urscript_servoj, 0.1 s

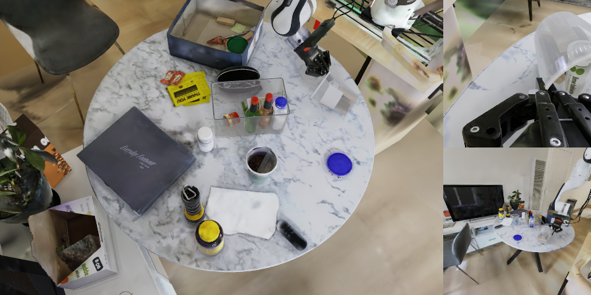R joints -17 37 -6 -132 58 111 6, 357 26 61, -13 86 -49, 99 14 -1, 5. Camera 1200 360 1094, -30 -33 -89, -74 67 0
servoj([-0.2994, 0.6422, -0.1026, -2.2963, 1.0036, 1.9411, 0.1112])
rq_move(241)

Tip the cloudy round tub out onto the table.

servoj([-0.3202, 0.6450, -0.0808, -2.2952, 1.0240, 1.9326, 0.0868])
rq_move(254)
